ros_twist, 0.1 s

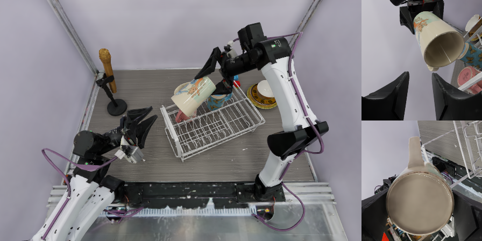R 313 -59 362, 15 79 -60, -20 -57 -80, 79. L 193 120 360, 35 -91 21, -32 -32 -89, 34. Camera -113 16 856, 49 2 -87, -1 -100 -2

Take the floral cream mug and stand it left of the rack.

right_twist: {linear: {x: -0.009, y: 0.067, z: 0.010}, angular: {x: 0.15, y: 0.27, z: -0.04}}
right_gripper: {position: 0.060}
left_twist: {linear: {x: -0.004, y: -0.004, z: -0.012}, angular: {x: 0.02, y: 0.01, z: -0.08}}
left_gripper: {position: 0.034}
